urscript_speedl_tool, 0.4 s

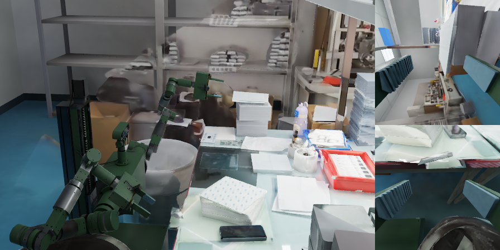R -148 835 1374, 79 60 -10, -13 1 -99, 86. L 191 623 2320, 98 13 -13, -13 99 1, 86. Base. Camera 873, 0 34 94, 100 0 0

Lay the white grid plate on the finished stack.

speedl(in_tool([0.000, 0.000, 0.000, 0.00, 0.00, 0.00]), a=5) # right
rq_move(0) # right
speedl(in_tool([0.036, 0.088, 0.122, 0.31, 0.07, 0.04]), a=5) # left
rq_move(0) # left
set_base([0.000, 0.000, 0.000])
